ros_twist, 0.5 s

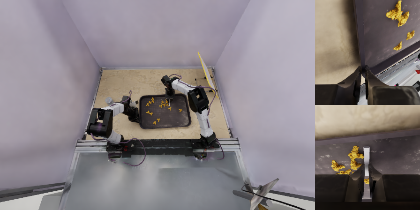R 366 -75 17, 11 -3 -99, -6 -100 3, 8. L 187 176 23, 1 -52 -85, 3 -85 52, 8. Camera -153 43 962, 45 -1 -89, -3 -100 0

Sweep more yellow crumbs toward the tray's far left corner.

right_twist: {linear: {x: 0.004, y: 0.126, z: -0.002}, angular: {x: 0.04, y: 0.01, z: 0.00}}
right_gripper: {position: 0.000}
left_twist: {linear: {x: 0.000, y: 0.000, z: 0.000}, angular: {x: 0.00, y: 0.00, z: 0.00}}
left_gripper: {position: 0.000}
